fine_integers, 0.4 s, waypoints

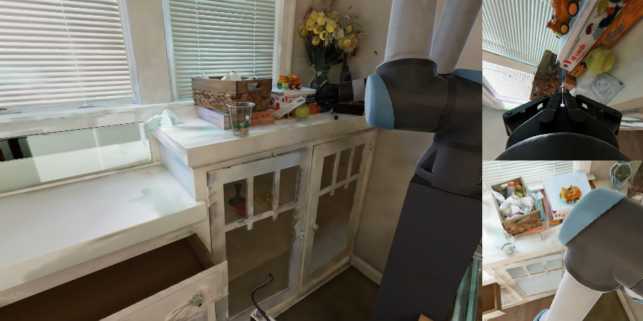R 499 -227 493, 89 40 -23, -5 -41 -91, 2. Camera -3 688 637, 64 -67 -38, -72 -70 0
49887,-22681,49321,-17865,7465,-10514,198

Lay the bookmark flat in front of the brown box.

48573,-12968,43769,-13472,8547,-11850,0
